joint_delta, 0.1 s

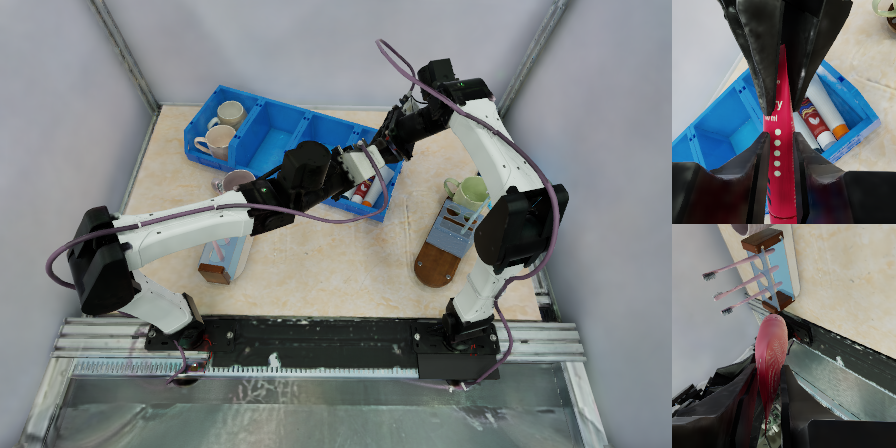R joints 14 100 101 -66 -41 45, 326 -89 272, 14 72 -68, -30 -62 -72, 17. L joints -57 85 66 3 -13 26, 297 -59 272, 69 -67 -26, -70 -53 -48, 16. Camera -184 -14 874, 49 -1 -87, 1 -100 2

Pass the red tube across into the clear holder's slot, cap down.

R502506500515508509483 L500501504496501500521
